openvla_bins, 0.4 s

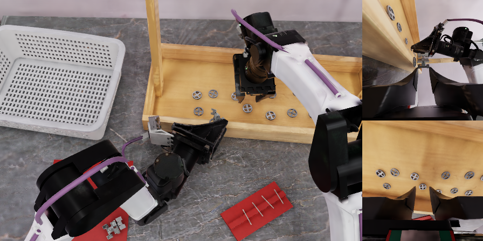R 168 -62 938, -4 16 99, 100 -5 5, 39. L 87 15 859, 47 -77 44, 1 -49 -87, 31. Camera 841, 0 -47 -88

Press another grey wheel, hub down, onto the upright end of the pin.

128 128 128 129 128 128 120 128 128 128 128 128 128 0
